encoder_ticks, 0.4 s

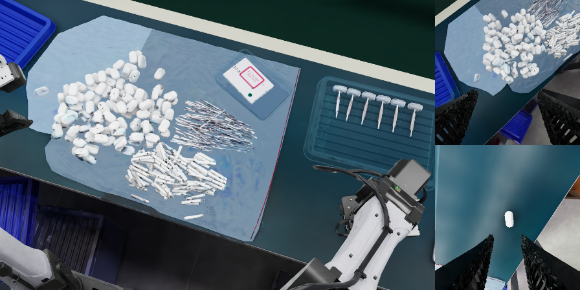R joints -27 100 68 -52 5 40, 285 -341 62, 3 -12 -99, -93 -38 1, 45. L joints 47 106 93 -77 32 88, 301 372 166, 38 -35 -85, -67 -74 0, 93. Camera 75 -115 890, 34 11 -93, 30 -95 0
1740,3189,2821,1452,2103,2503,45,2579,3249,3111,1176,2408,3053,93

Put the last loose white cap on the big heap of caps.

1738,3191,2827,1450,2102,2500,46,2579,3249,3112,1167,2408,3049,94
